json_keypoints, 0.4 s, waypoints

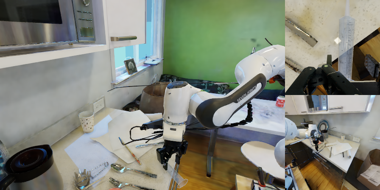R 443 13 49, -1 3 -100, -58 -81 -2, 60. Camera 331 530 556, 40 -84 -36, -91 -42 0
{"arm": {"points": [444.1, 9.9, 169.3, 466.4, 45.6, 50.0, 419.9, -19.1, 48.6]}}

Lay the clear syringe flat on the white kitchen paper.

{"arm": {"points": [445.9, 13.5, 142.6, 469.0, 44.9, 22.3, 423.1, -20.7, 23.0]}}
